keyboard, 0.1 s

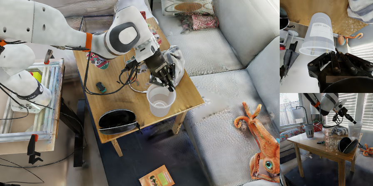R 125 703 378, 52 64 -56, 73 1 69, 7. Camera 838, 0 89 45, 100 0 0

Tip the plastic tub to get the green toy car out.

> r1 s1 x7
